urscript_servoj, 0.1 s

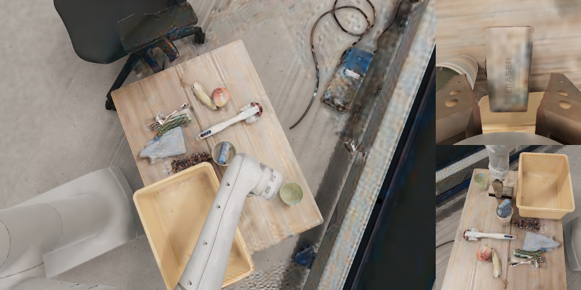R joints -12 51 55 64 -42 83 -135, 635 -124 150, 0 0 -100, -11 -99 0, 95. Camera 543 -81 1085, 6 10 -99, 91 -42 1
servoj([-0.2066, 0.8920, 0.9672, 1.1187, -0.7285, 1.4522, -2.3512])
rq_move(73)

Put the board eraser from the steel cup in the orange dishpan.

servoj([-0.2064, 0.9250, 0.9627, 1.1317, -0.7499, 1.4203, -2.3383])
rq_move(75)
